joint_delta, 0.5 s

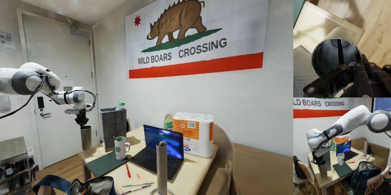R joints 30 36 9 -83 -7 118 14, 567 428 222, -1 -1 -100, -43 90 -1, 5. Camera 211 -619 582, 75 66 -12, 66 -75 -2

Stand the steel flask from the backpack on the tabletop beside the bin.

R503544500544496505498495
